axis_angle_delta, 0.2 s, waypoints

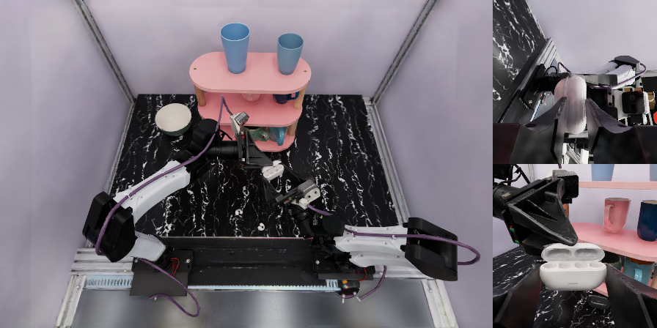R 201 -60 284, 78 49 39, 52 -85 1, 68. L 228 -39 300, 10 -98 -15, -27 -17 95, 23. Camera -167 14 973, 50 1 -87, 1 -100 -1

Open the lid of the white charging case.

right position: -0.2 0.2 0.1; rotation: -0.32 -0.38 0.87 0.9; gripper: 2.8
left position: 0.2 0.2 -0.3; rotation: -0.54 0.84 -0.05 13.7; gripper: 1.8
